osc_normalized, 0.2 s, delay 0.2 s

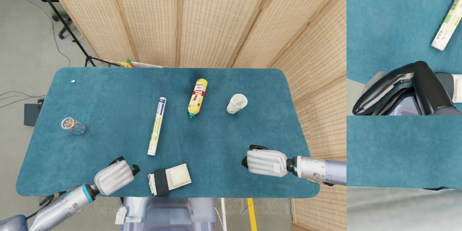R 339 -324 181, 13 -33 -93, -13 93 -35, 48, tips -24 94 114, -40 134 131, -35 80 77, -48 80 63, -63 76 56. L 279 167 151, 16 5 -99, 33 -94 0, 55, tips 15 92 116, 33 138 133, 34 76 83, 44 79 65, 61 78 58. Camera 265 -16 754, 37 1 -93, 4 -100 0

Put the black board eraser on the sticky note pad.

done
